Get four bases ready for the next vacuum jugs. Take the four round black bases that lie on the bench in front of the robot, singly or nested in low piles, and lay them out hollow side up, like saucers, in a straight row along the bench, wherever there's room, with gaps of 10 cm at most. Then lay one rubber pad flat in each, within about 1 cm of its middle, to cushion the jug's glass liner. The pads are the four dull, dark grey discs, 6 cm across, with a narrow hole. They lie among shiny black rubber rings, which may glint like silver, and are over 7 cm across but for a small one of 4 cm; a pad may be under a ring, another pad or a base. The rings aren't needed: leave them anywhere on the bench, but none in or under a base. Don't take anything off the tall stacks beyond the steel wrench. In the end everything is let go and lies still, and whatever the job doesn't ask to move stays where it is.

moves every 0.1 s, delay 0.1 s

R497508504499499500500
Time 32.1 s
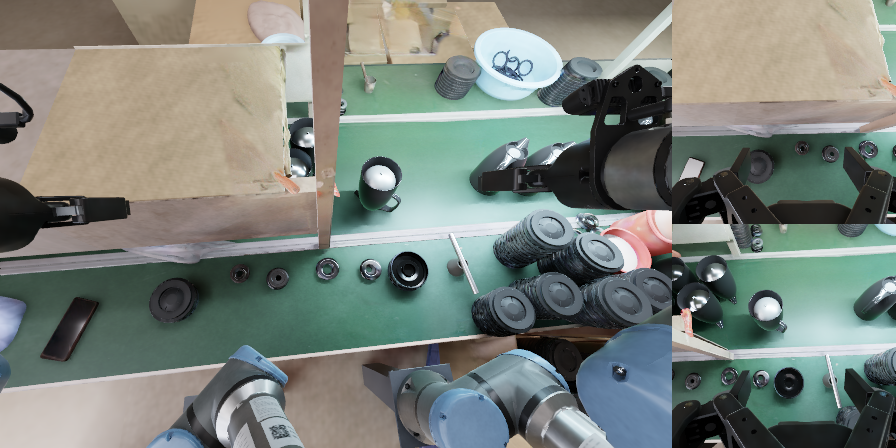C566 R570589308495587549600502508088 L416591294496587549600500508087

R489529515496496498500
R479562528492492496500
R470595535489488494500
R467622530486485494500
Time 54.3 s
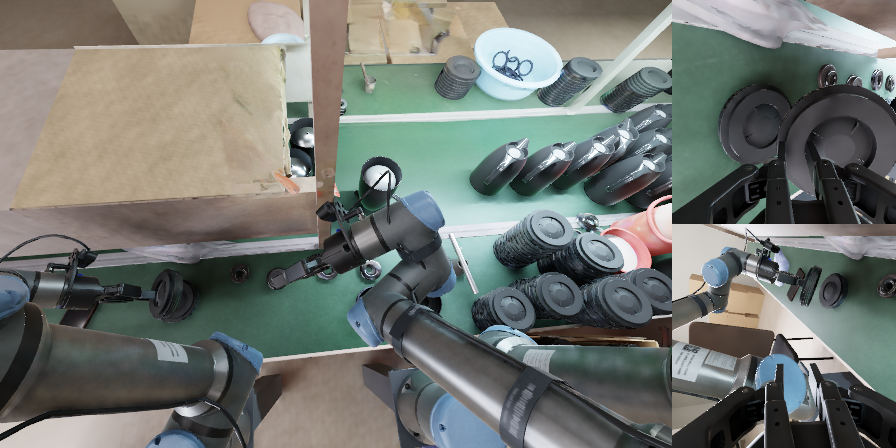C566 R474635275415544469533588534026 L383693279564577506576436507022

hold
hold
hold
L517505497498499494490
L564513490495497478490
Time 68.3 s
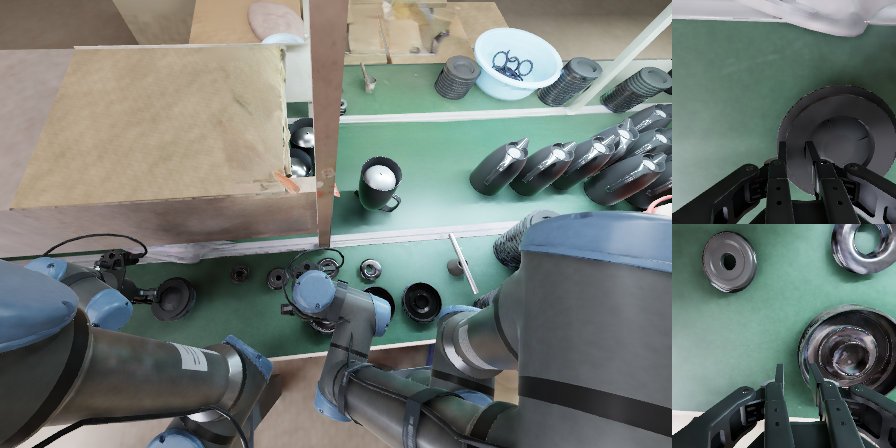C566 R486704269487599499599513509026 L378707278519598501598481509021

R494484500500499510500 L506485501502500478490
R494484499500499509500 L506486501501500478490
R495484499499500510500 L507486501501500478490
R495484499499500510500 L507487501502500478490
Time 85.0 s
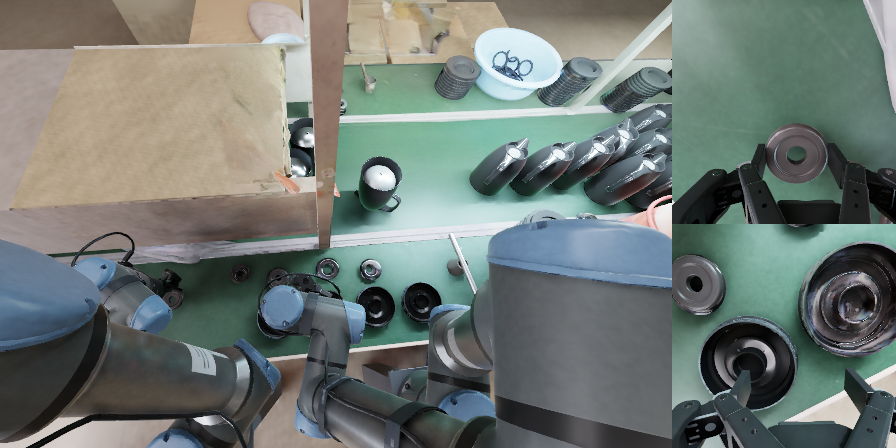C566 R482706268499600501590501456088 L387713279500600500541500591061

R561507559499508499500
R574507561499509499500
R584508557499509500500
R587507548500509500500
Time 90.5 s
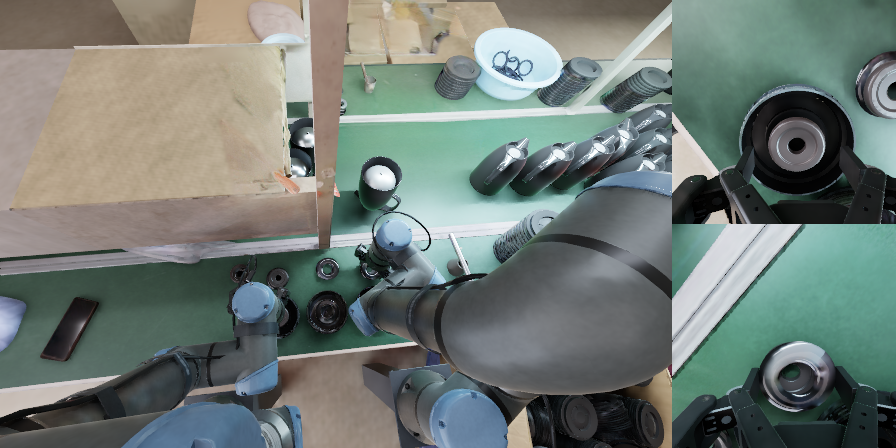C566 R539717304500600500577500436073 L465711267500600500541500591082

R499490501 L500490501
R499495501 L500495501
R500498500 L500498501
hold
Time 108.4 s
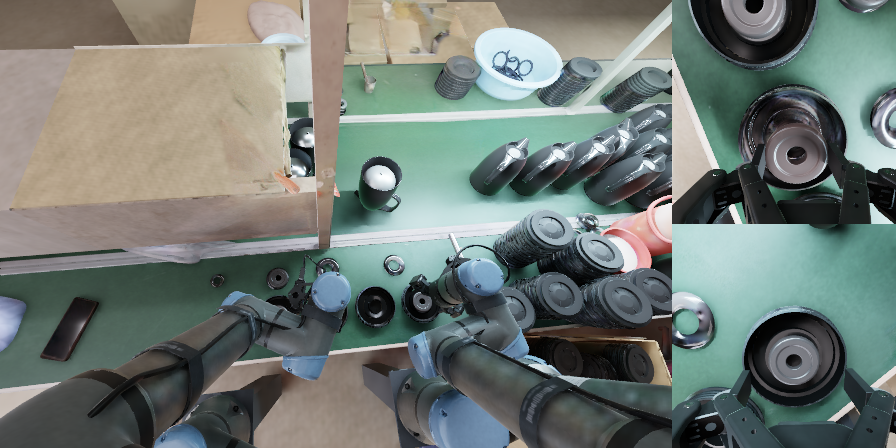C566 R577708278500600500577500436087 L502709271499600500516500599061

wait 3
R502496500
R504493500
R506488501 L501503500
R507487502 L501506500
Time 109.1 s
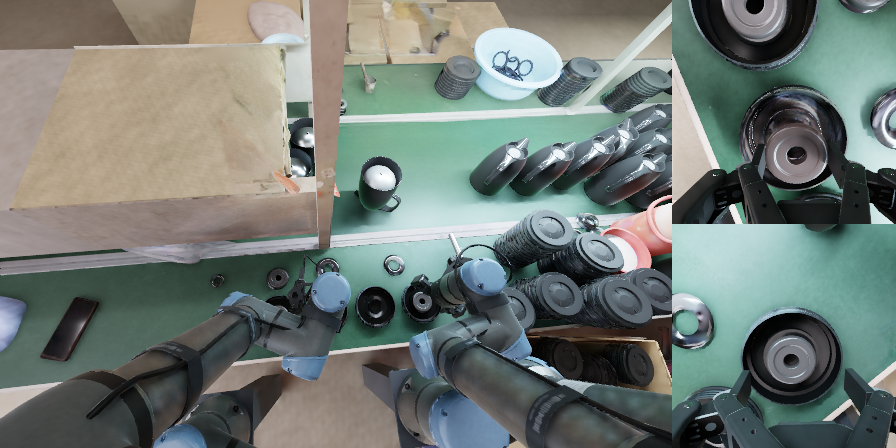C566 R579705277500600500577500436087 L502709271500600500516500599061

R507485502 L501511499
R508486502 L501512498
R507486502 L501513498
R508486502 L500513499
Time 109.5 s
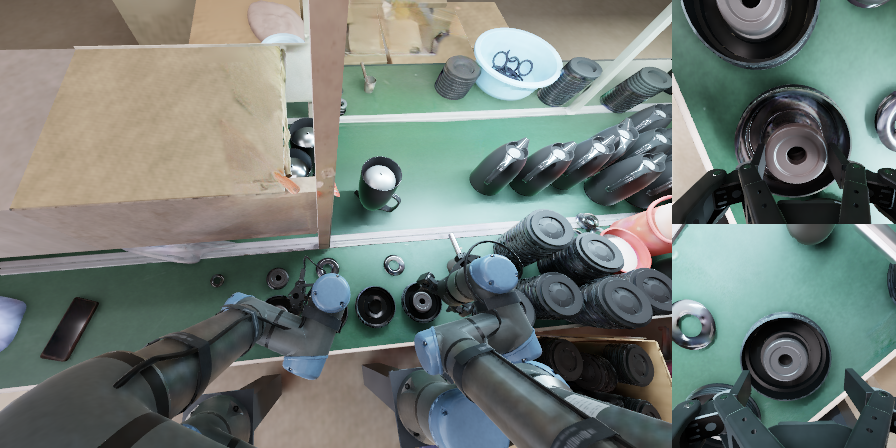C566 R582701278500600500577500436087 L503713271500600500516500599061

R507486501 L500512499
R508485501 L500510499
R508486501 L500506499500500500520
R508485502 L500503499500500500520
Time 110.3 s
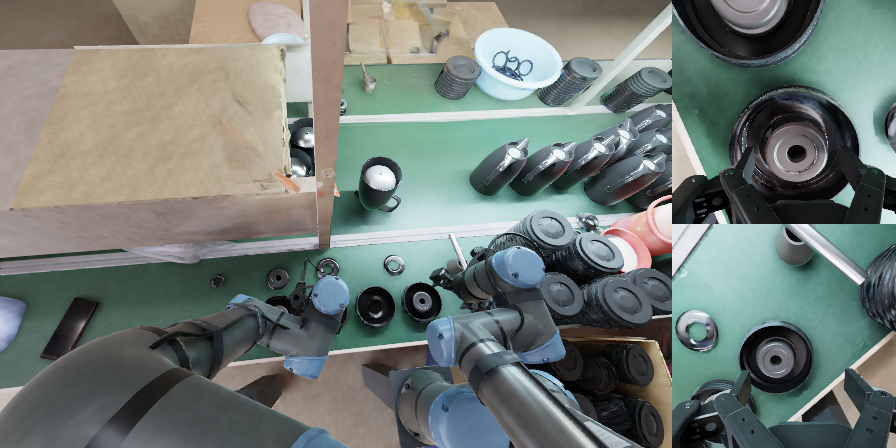C566 R587691278500600500577500436087 L503716271500600500516500599081

R504491501 L501496500
R505490502 L501494501
R506489501 L501492501
R507487501 L500489501
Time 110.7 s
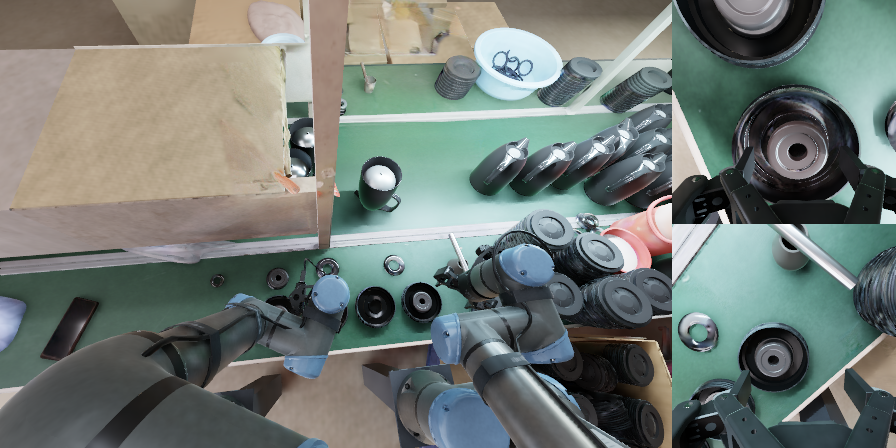C566 R589688279500600500577500436087 L503715271500600499516501599081

R508486501 L500487500
R507486502 L500487500
R507487502 L500488501
R506488502 L501490501
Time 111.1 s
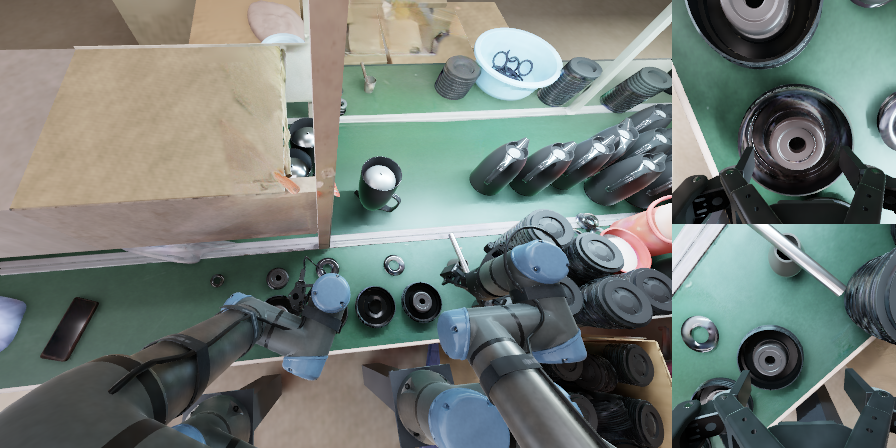C566 R592683279500600500577500436087 L503710270500600499516501599081

R504493501 L501494501
R501497501 L501498501
L500500500
hold
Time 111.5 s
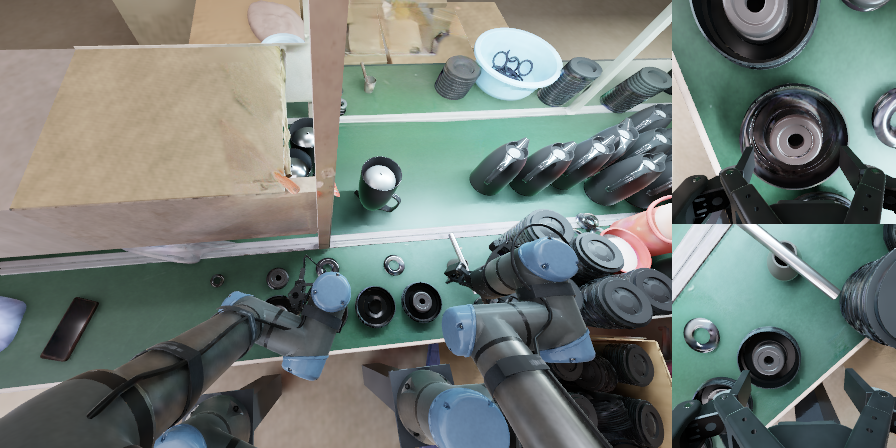C566 R592681279500600500577500436087 L503709271500600500516500599081

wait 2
L498500503500501500500
L491500511500503500500
L481501521500505500500
L470502531500507500500
L461502536500508500500
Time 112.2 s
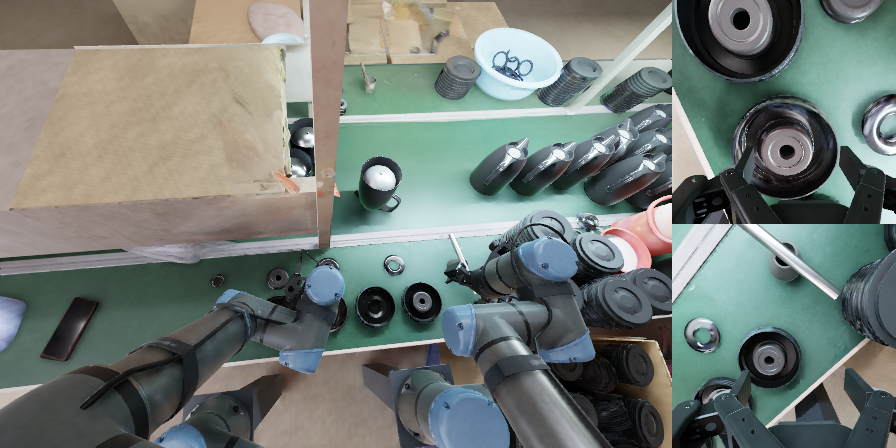C566 R592681279500600500577500436087 L497709277500600500522501598081

L454502540500509500500
L449503539500510500500
L447503536500510500500
L448503530500509500500
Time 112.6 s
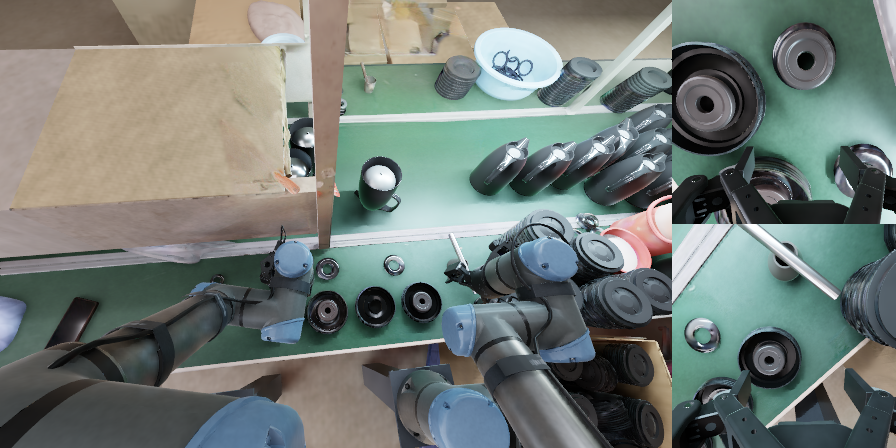C566 R592681279500600500577500436087 L479710290500600499533500594081

L453502524500508500500
L462502517500506500500
L476501511501504500500
L489501505
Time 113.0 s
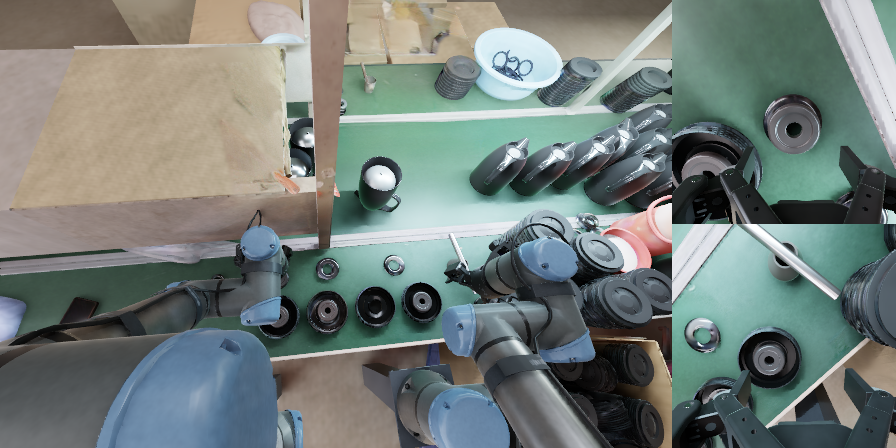C566 R592681279500600500577500436087 L464711296500600500541500591081

L497500502
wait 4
L500504500
L500508500
L500513500
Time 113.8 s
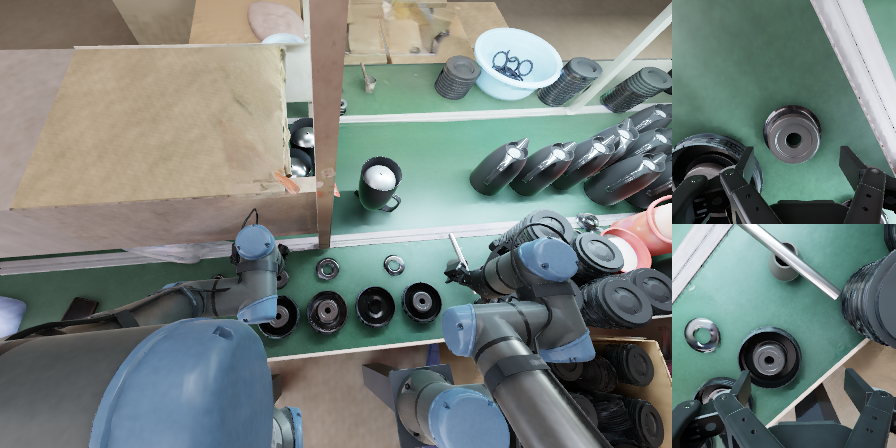C566 R592681279500600500577500436087 L463712297500600501541500591081

L500514499
L500510499
L500509499
L500509499
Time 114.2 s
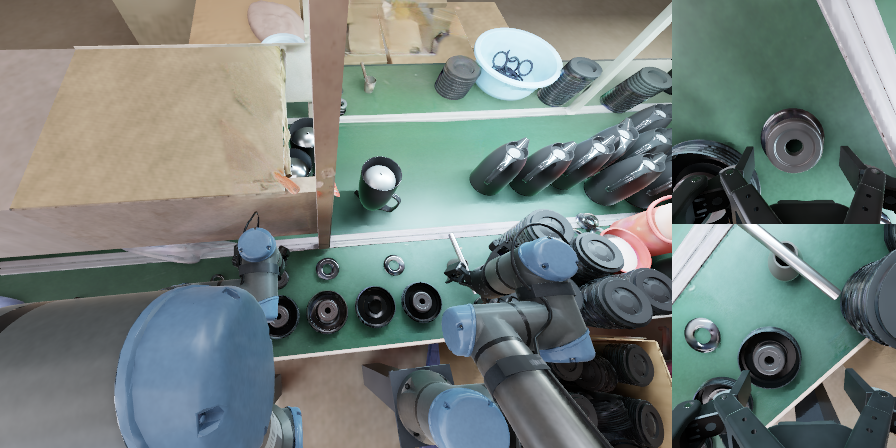C566 R592681279500600500577500436087 L463716297500600501541500591081

L500509499
L500508499
L500508499
L500507499
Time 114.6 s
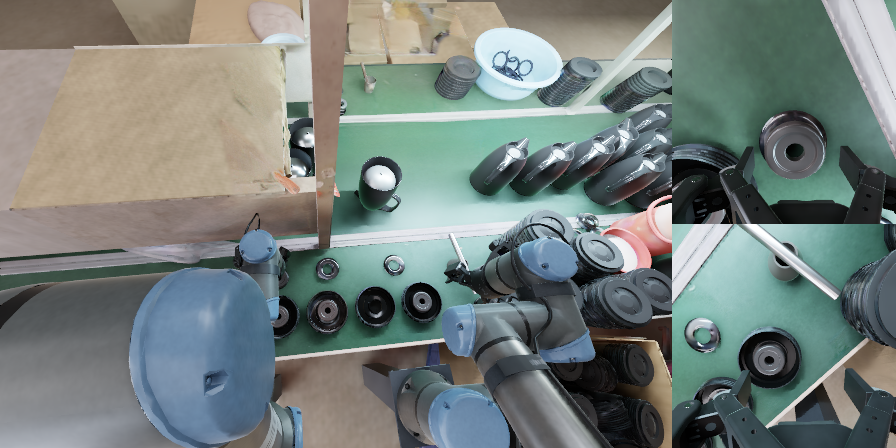C566 R592681279500600500577500436087 L463719297500600501541500591081

L500503499
hold
L500500499499500500460
L500500499499500500460
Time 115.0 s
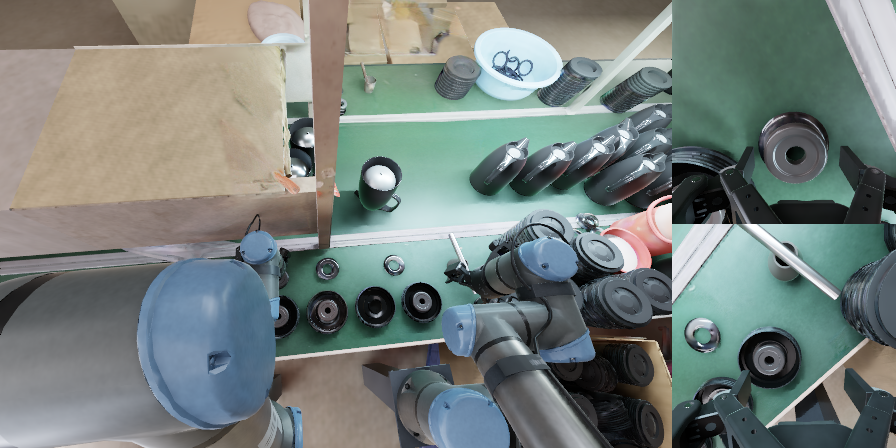C566 R592681279500600500577500436087 L463720296500600500541500591080

L500500500500500500460
L500500501501500500460
L500500500500500500460
L500500499499500500460
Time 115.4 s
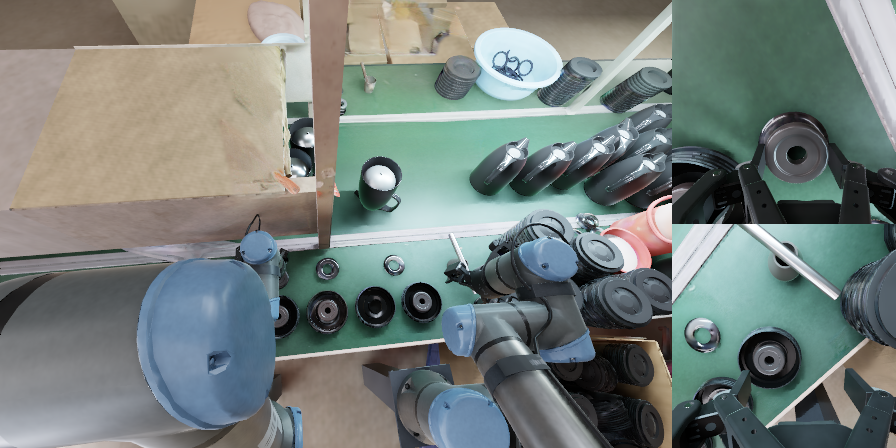C566 R592681279500600500577500436087 L463719297500600500541500591062

L500496499
L500491501
L500487501
L500485501
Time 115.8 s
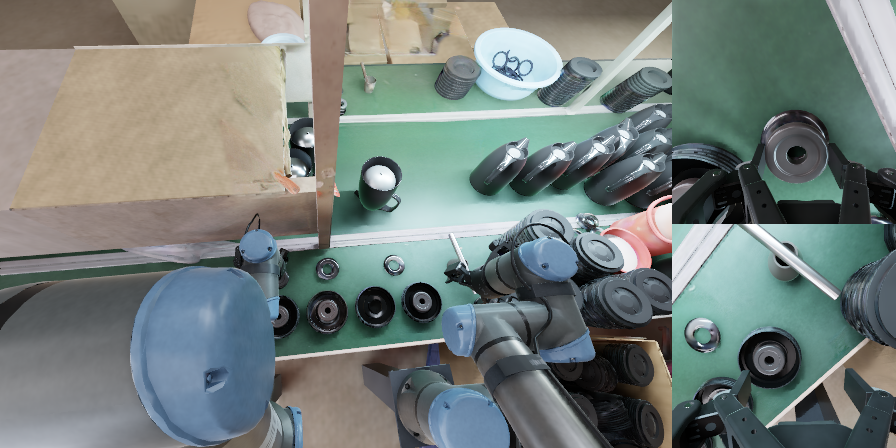C566 R592681279500600500577500436087 L463716296500600499541501591062

L500486500
L500487500
L500493500
L500497501
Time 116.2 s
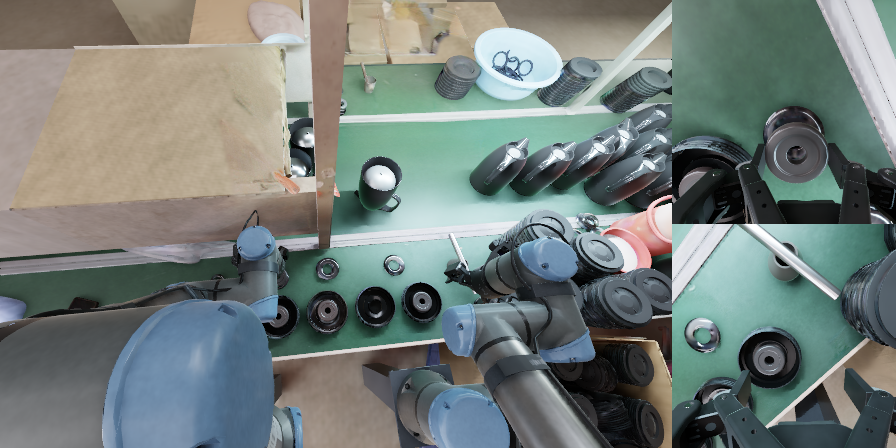C566 R592681279500600500577500436087 L463713296500600500541500591062

hold
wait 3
L503500500
L512499501500499500490
L526499501500497500490
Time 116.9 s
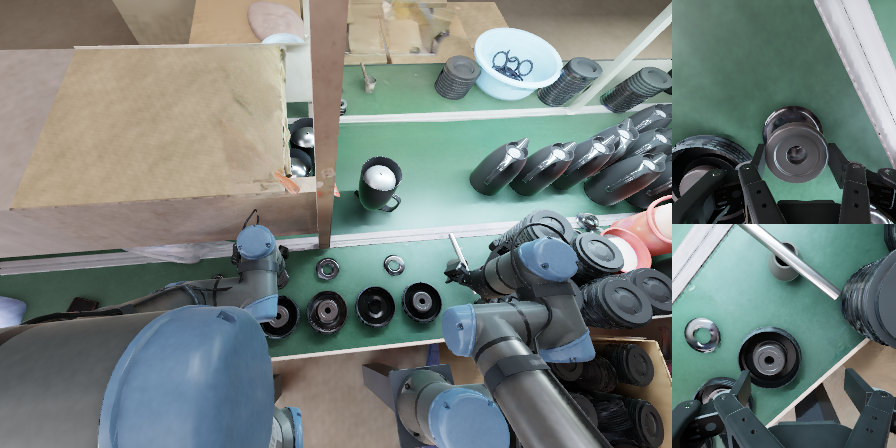C566 R592681279500600500577500436087 L464712297500600500541500591062

L540499501500496500490
L553498498500495500490
L563497495500494500490
L571497490500493500490
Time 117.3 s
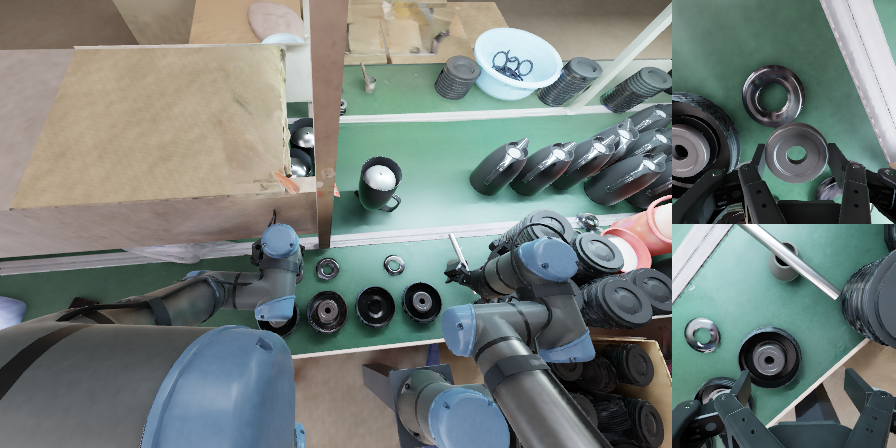C566 R592681279500600500577500436087 L482712297500600500535500593062

L576497484500492500490
L579497477500492500490
L579497471500492500490
L576497466500493500490
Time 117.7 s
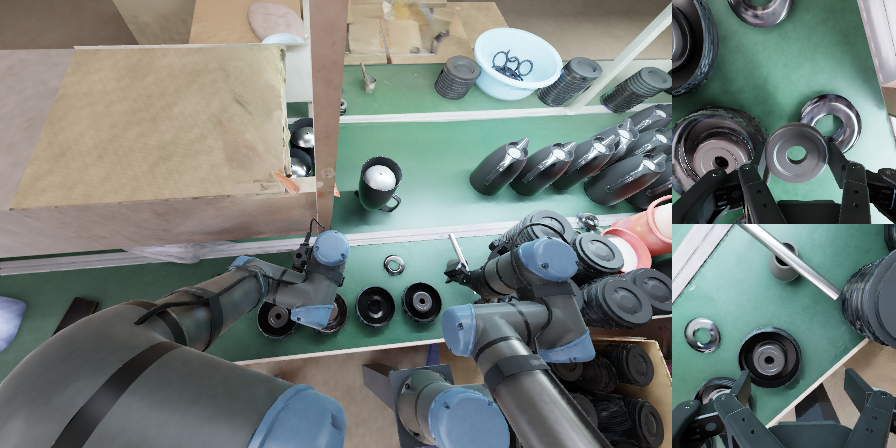C566 R592681279500600500577500436087 L514710290500600500525500597062

L569497462500494500490
L560497462500494500490
L549497465500495500490
L537498472500496500490
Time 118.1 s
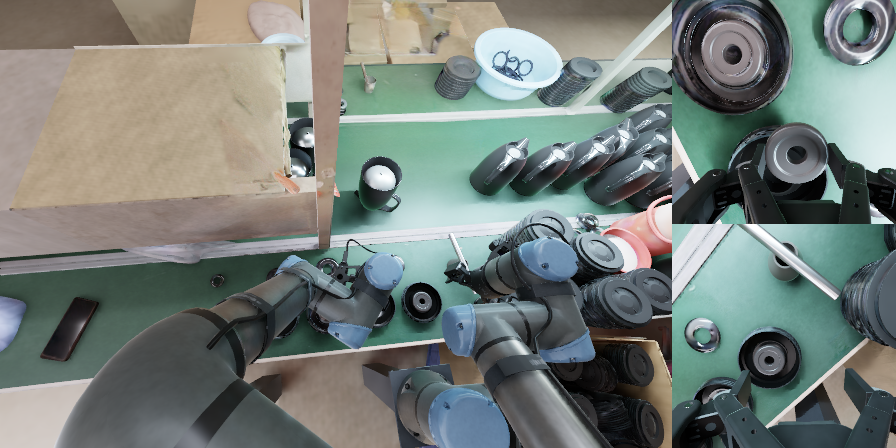C566 R592681279500600500577500436087 L534709279500600500518500598062

L522499482
L510500492
L503500498
hold
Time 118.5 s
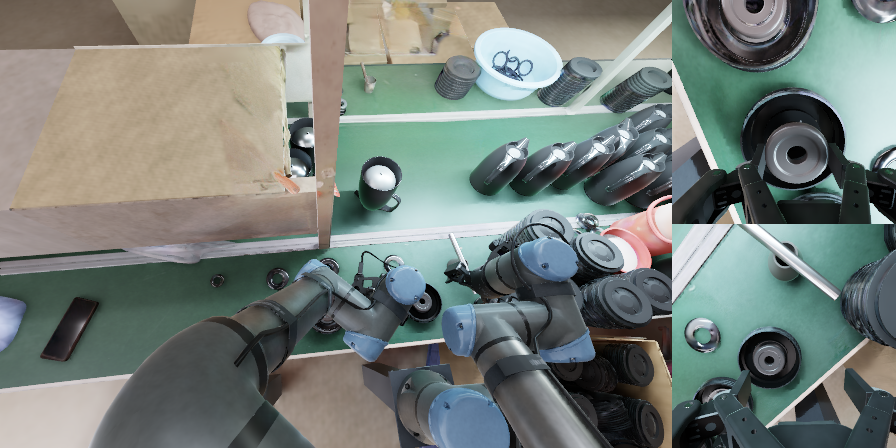C566 R592681279500600500577500436087 L540709275500600500517500599062

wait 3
L500503499
L501506499
L502510499
L502512498
L501513498
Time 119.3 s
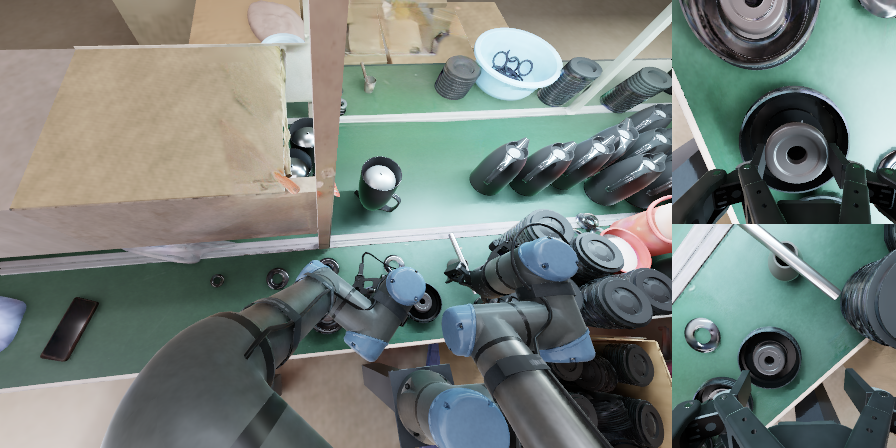C566 R592681279500600500577500436087 L540712274500600500517500599062

L501512499
L500511499
L500509499
L500505500500500500520
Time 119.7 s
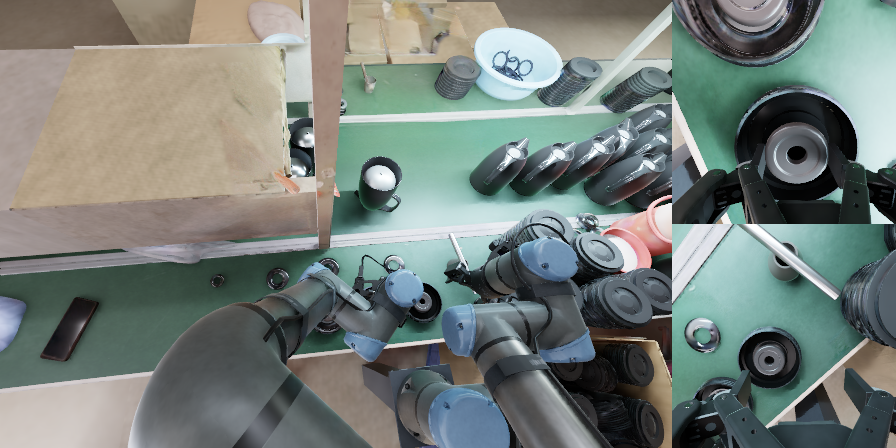C566 R592681279500600500577500436087 L541716274500600500517500599062

L500502499500500500520
L499500499500500500520
L500500499500500500513
L499497500
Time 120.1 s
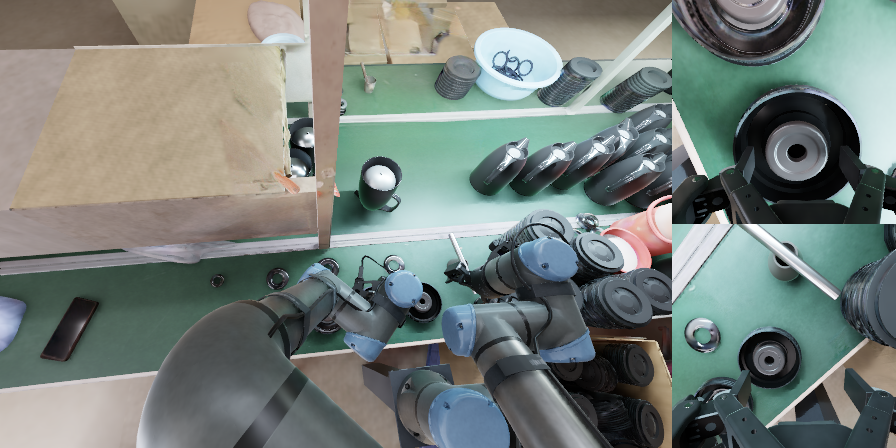C566 R592681279500600500577500436087 L541716274500600500517500599081

L500493500
L500488501
L500486501
L500485501500500500505
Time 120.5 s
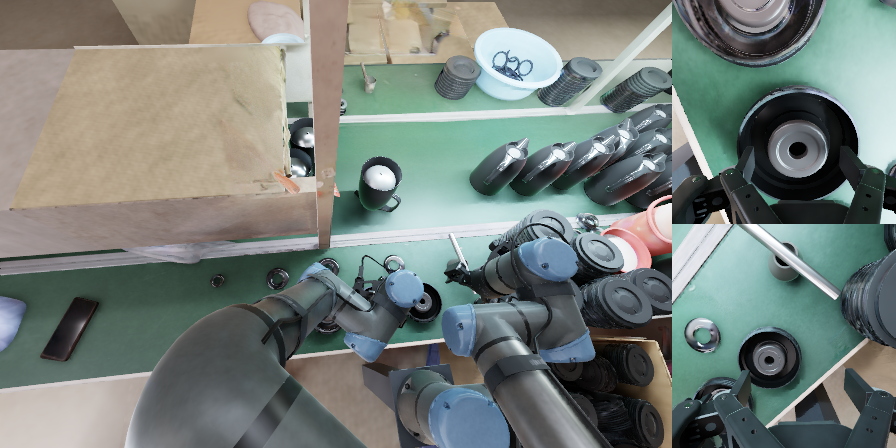C566 R592681279500600500577500436087 L540713274500600500517500599081

L500485501500500500505
L501486501500500500506
L501488501
L500493501
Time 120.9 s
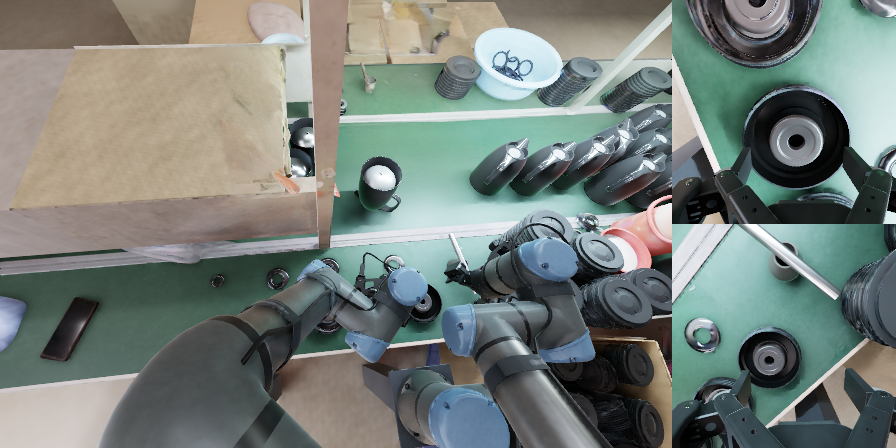C566 R592681279500600500577500436087 L541709274499600500517500599087

L500496501
hold
hold
L497489503
L489465506
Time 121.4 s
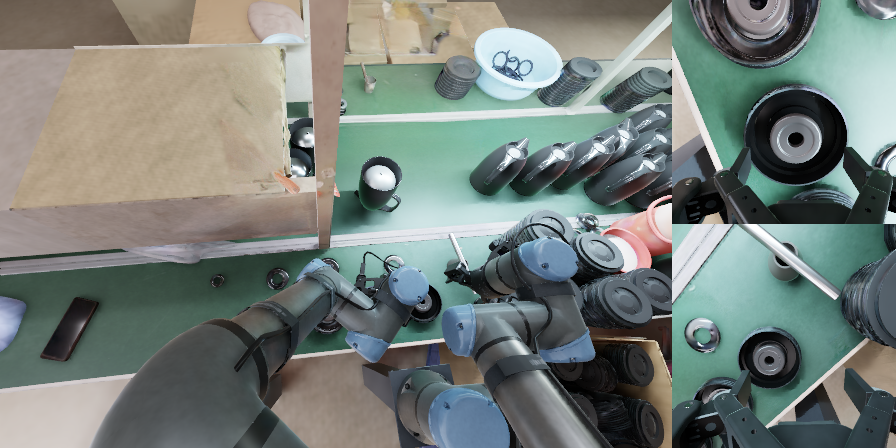C566 R592681279500600500577500436087 L540708274499600500517500599087

L477437509
L468421507
L466426502
L474448498
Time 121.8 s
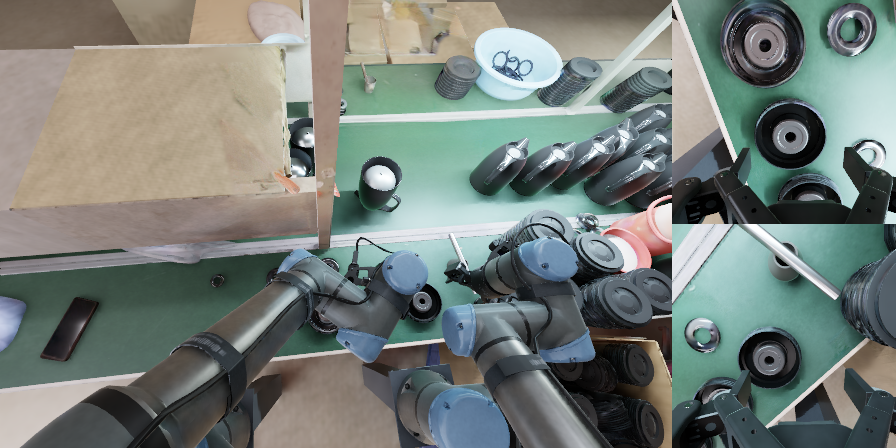C566 R592681279500600500577500436087 L531683276500600500517500599087

L486476498
L496494499
hold
hold
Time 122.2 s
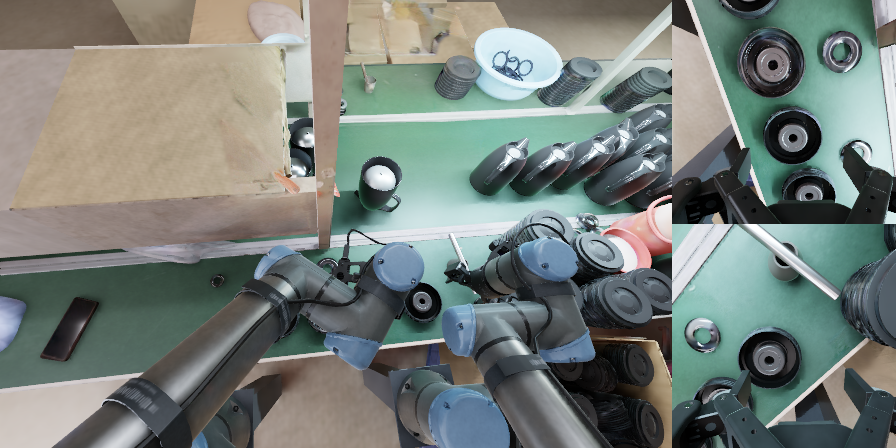C566 R592681279500600500577500436087 L527677275500600500517500599087

hold
L496496487
L489488462
L486486452
L491491468
L497498490
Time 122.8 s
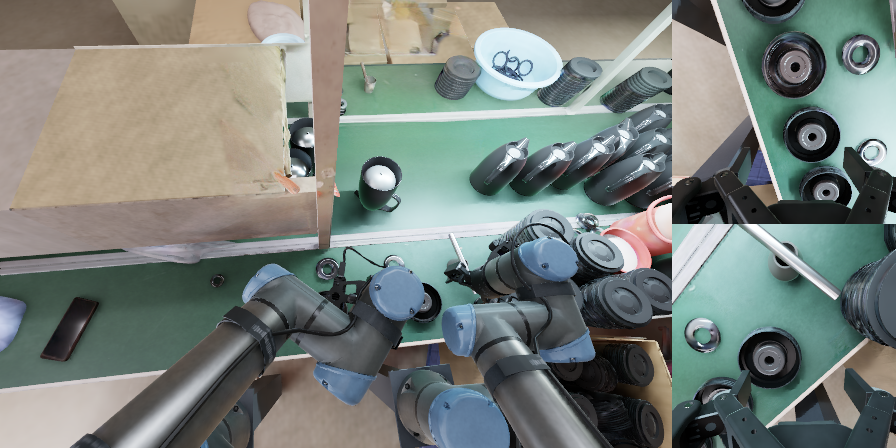C566 R592681279500600500577500436087 L524673263500600500517500599087

hold
hold
hold
hold
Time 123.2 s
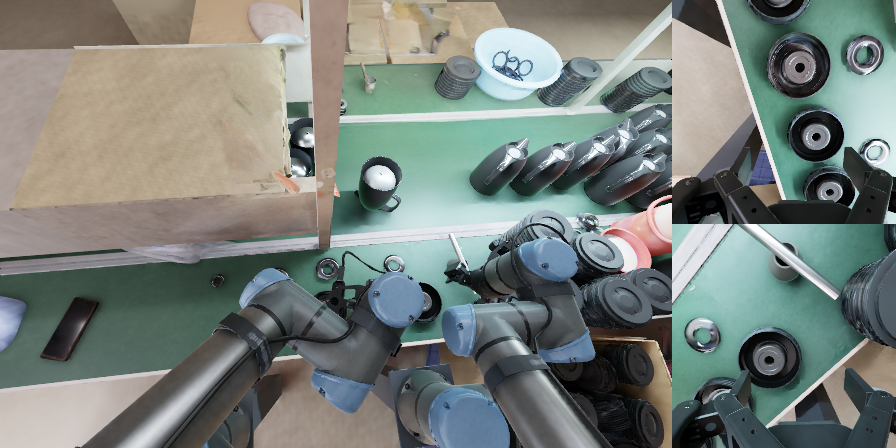C566 R592681279500600500577500436087 L524673262500600500517500599087

hold
hold
hold
hold
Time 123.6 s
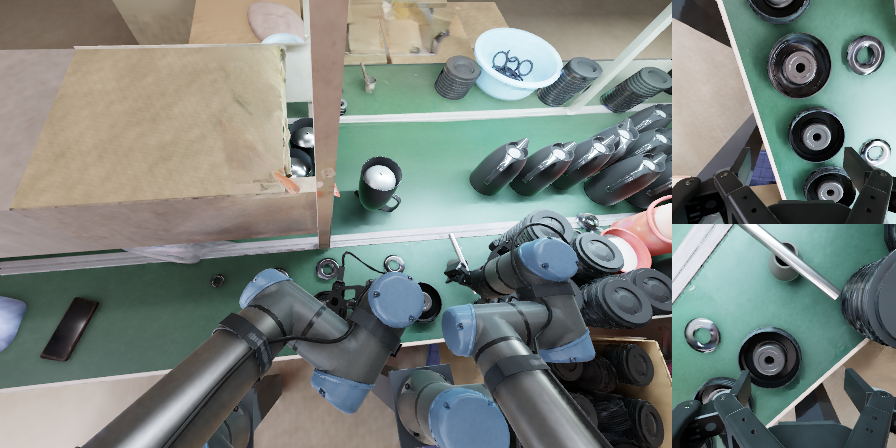C566 R592681279500600500577500436087 L524673262500600500517500599087

hold
hold
hold
hold
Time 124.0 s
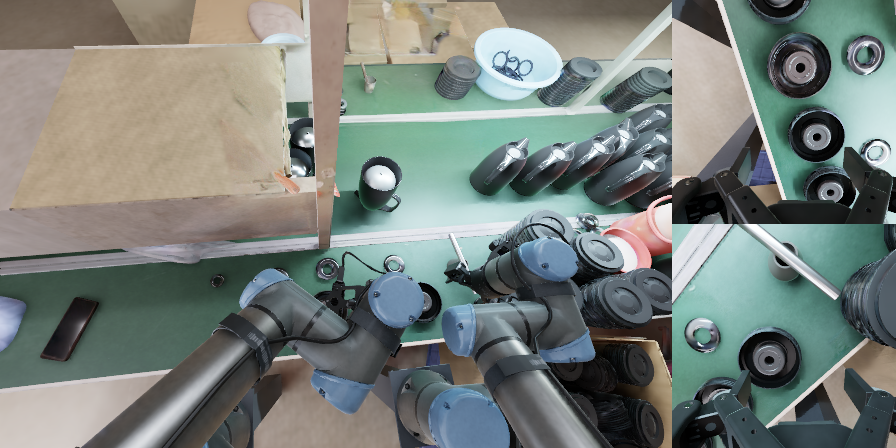C566 R592681279500600500577500436087 L524673262500600500517500599087

done
